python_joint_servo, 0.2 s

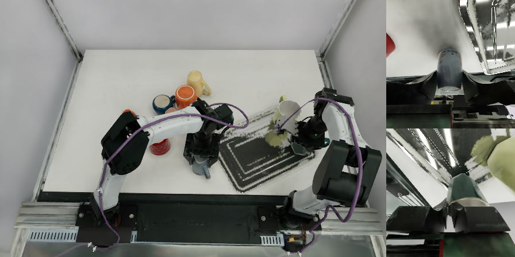R joints -15 85 61 -69 -7 -93, 226 -382 87, 0 12 -99, 97 -22 -3, 10. L joints -55 118 93 -65 1 -49, 184 -10 51, -3 2 -100, -13 -99 -2, 63. Camera -182 -6 940, 49 3 -87, 2 -100 -2
right.servo_j([-0.270, 1.479, 1.069, -1.204, -0.119, -1.617])
right.gripper.move(0.010)
left.servo_j([-0.967, 2.068, 1.625, -1.130, 0.021, -0.863])
left.gripper.move(0.063)

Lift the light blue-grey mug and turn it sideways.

right.servo_j([-0.270, 1.478, 1.068, -1.202, -0.119, -1.617])
right.gripper.move(0.000)
left.servo_j([-0.968, 2.067, 1.607, -1.113, 0.021, -0.871])
left.gripper.move(0.022)
